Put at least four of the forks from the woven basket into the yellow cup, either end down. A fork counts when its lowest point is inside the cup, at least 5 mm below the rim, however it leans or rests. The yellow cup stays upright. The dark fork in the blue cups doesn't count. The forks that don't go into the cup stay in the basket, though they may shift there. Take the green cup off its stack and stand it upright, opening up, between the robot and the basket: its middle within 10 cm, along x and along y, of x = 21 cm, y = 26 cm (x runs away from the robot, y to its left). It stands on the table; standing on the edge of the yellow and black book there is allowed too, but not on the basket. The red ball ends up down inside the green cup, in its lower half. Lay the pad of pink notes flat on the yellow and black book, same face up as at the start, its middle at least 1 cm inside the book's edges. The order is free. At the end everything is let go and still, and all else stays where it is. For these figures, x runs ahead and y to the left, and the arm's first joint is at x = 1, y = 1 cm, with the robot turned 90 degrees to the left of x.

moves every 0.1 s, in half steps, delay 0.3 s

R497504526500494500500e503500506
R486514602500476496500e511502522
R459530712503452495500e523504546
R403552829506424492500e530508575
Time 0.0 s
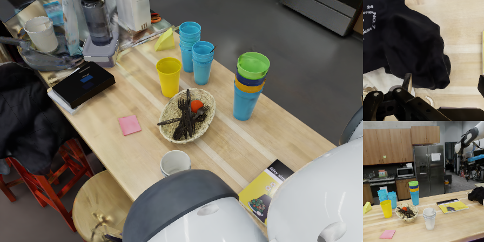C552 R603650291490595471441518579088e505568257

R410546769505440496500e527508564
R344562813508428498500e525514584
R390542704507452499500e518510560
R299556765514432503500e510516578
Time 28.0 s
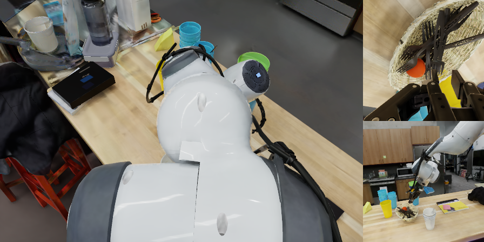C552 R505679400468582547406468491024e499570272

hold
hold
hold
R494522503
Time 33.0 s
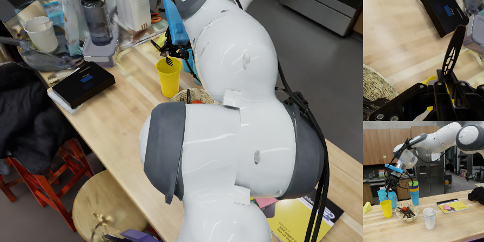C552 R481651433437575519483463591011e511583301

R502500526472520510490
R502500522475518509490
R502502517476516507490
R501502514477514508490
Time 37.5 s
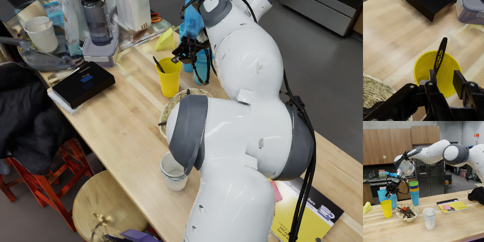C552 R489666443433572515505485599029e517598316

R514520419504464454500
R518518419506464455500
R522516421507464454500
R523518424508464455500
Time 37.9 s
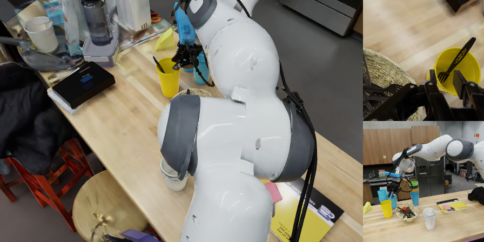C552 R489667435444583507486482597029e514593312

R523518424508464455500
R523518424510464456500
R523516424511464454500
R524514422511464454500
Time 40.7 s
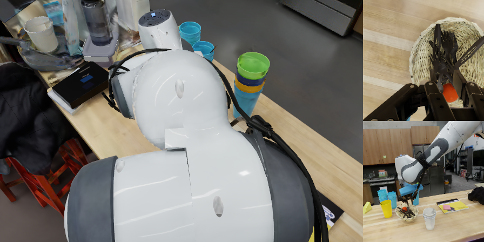C552 R497678394517598508421509561029e498571278

R500502504
R500502504
hold
hold
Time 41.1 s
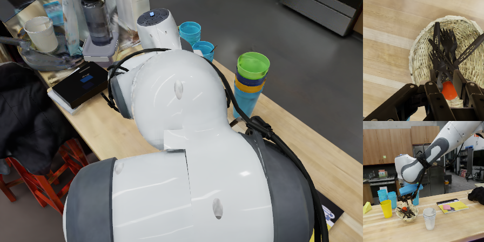C552 R497677394517598509421509561029e498571277

hold
hold
hold
hold
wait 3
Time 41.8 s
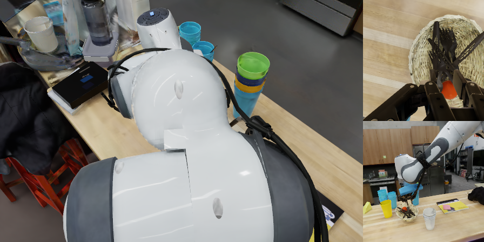C552 R497677395517598509421508561029e498571277

hold
hold
hold
R501522489503496504500
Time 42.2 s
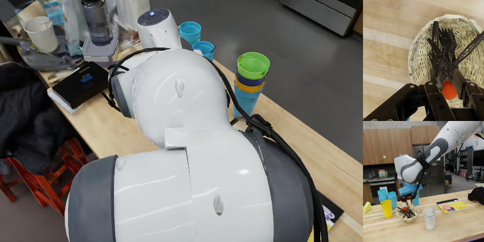C552 R497677395517598509421508561029e498571278

R501546482505494507500
R503566474506492510500
R506578467505490512500
R509570471505492512500
R508558477503494511500
R509548484502496508500
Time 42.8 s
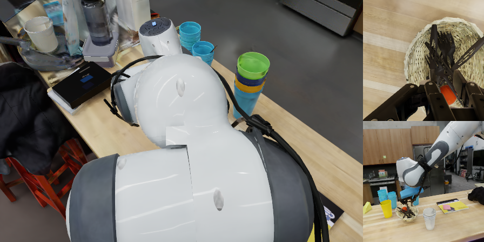C552 R496683394515598512420505560029e498571278

R506542489501496507500
R508542493502496505500
R509542496
R511530497
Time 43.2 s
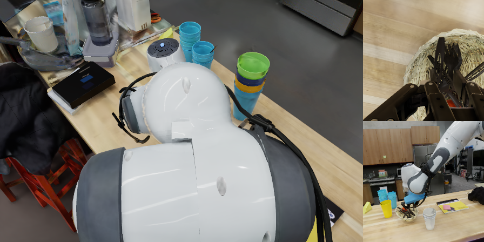C552 R497692392512598514419502559029e499572280

R512518495
R512508495
R513502493
R511500492500496500471
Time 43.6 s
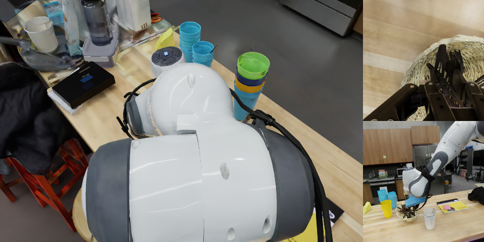C552 R496698393510599514419500559029e500573283

R511500492500496500471
R511500492500496500474
R506500492500498500484
R500490484500500500487
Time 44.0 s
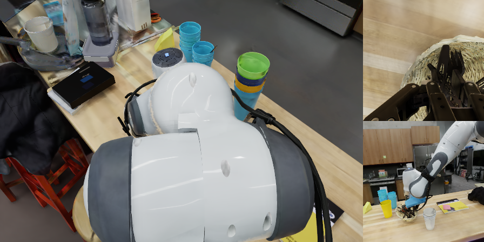C552 R497698393510599514419500558021e500573284

R494482474500500500487
R489468462500500500487
R482458454
R480432462498502504490
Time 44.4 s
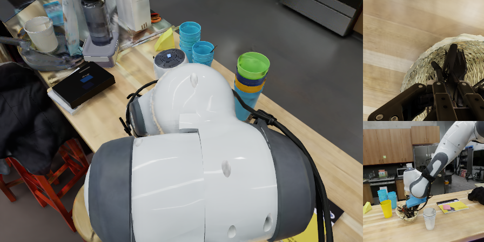C552 R498698392510598514418500557013e500573283

R478410470497504505490
R475402487494512515490
R472402501491520525490
R466408516490526536490
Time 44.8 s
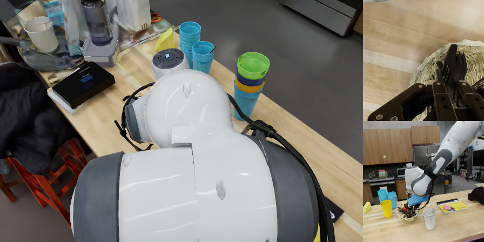C552 R498693389510598515418500557013e499571277

R468416526487530541490
R469420536486530543490
R468424542487530545490
R465424549487530545490
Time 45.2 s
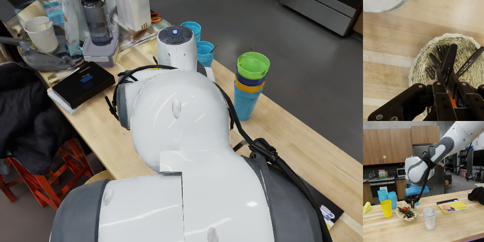C552 R495680388501599513425492565013e497570270

R463426557486530547490
R461428565486532547490
R460428571483534548490
R457432579483534548490
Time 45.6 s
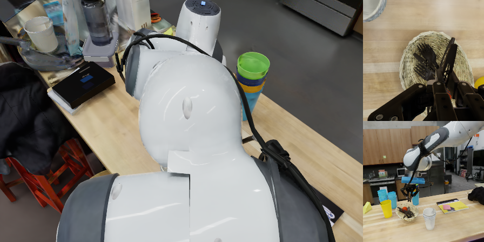C552 R493668393483598511439481577013e498570271

R455432585483534548490
R453434593483534548490
R451436596482534550490
R451440601482534550490
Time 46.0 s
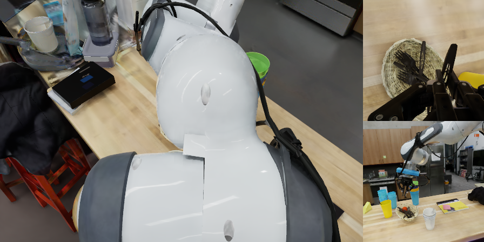C552 R490659400466594511454474585013e501571276

R452446602483532548490
R460460579486524538490
R459466580486522538490
R456466583485524540490
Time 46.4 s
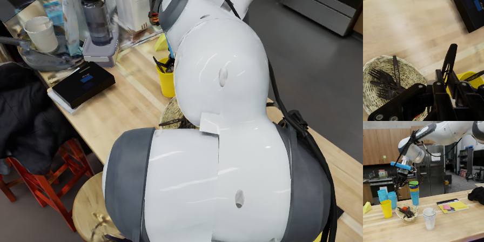C552 R485649414448584515478469593013e504574286

R460470571486520535490
R460474570487518534490
R460476567487518534490
R462476563487518532490
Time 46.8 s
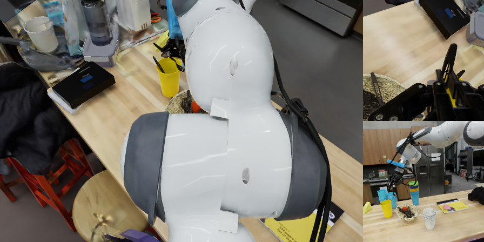C552 R482645424438575520494470595013e507578293

R464478558488516530490
R472482544492510523490
R474484540493510521490
R475484539492510519490
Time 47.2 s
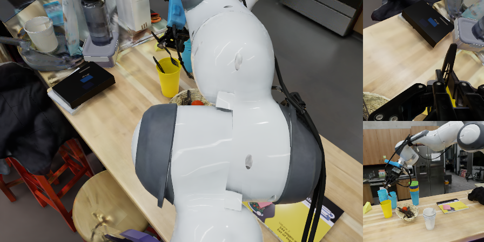C552 R479643432431569523506474596013e509581299

R474482536492510519490
R474482536492510519490
R475484534494510520490
R475484534494508520490
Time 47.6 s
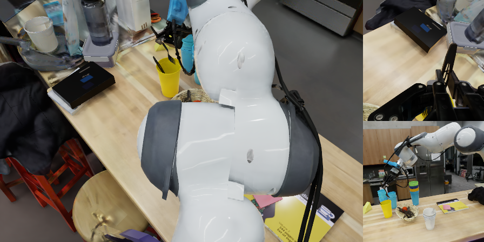C552 R478643437428565525511476596013e510584302

R476486532495508518490
R479486527494506515490
R480486521495506513490
R482486517493504512490
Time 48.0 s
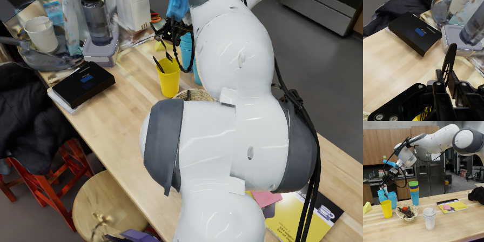C552 R477642440426562526515477596013e510585304

R481486515494504511490
R482486513494504511490
R482488513494504511490
R485490510495502509490
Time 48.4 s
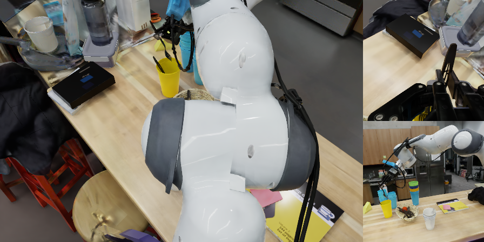C552 R476642441425561527517477596013e511586305

R492494507497500505490
R496496503
hold
R498498495
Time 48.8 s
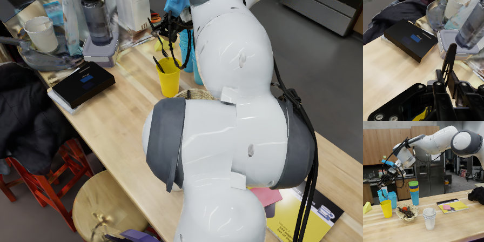C552 R474641443424559527519480596013e511587306

R498498495
R498500495
R500500496
hold
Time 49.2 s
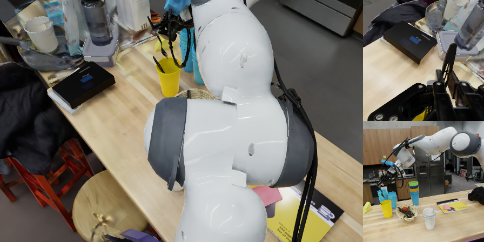C552 R474641443423558527519480596013e511588307

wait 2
R503526499
R504554497
R507580499
R510600503
R511606506
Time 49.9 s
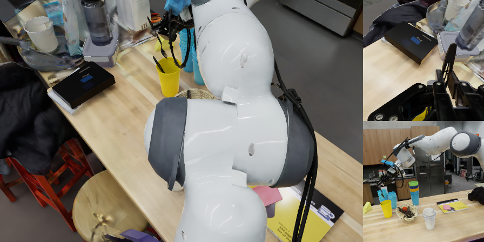C552 R474641443423558526519481596013e511588307

R511606508507502499490
R510600507507502499490
R508594506507502499490
R506582506505500498490
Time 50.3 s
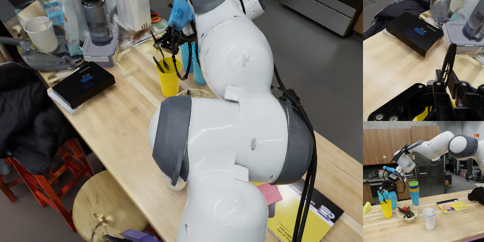C552 R475652443423558525518483597013e512590309

R503574504506500497490
R503548504506500497490
R501528503506500497490
R501512503506502497516
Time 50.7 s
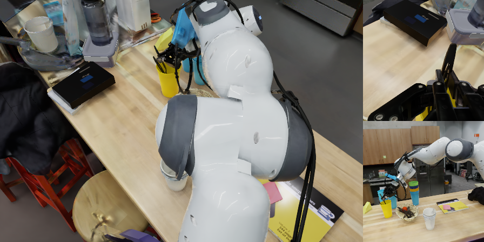C552 R477668443422558525519483597013e514594313

R501504503506502497516
R501504503506502497516
R502506501506500497508
R518482492506500497500
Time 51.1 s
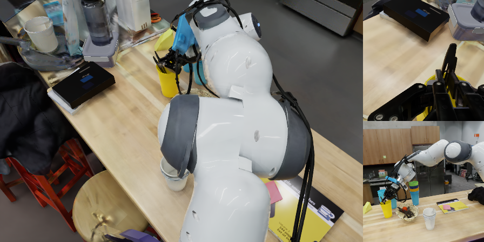C552 R477672444422558525519484597017e515596314

R536458483
R541436474505494496500
R539424466506484494500
R516438461508470489500
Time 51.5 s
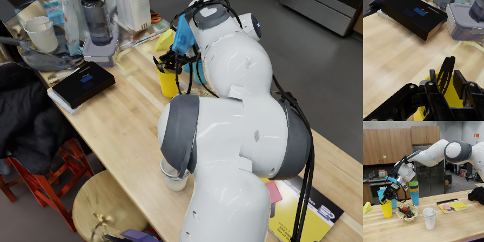C552 R478671444423558527519481596029e515595314

R500458462510458481500
R495480468512452477500
R496494473512448477500
R506504480514448478500
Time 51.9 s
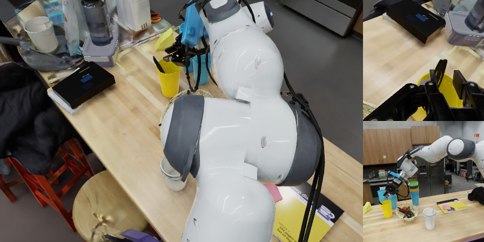C552 R482661441422558524512476596029e516592311

R516514486514448478500
R524524490514448478500
R530528491515448476500
R534532491515448476500
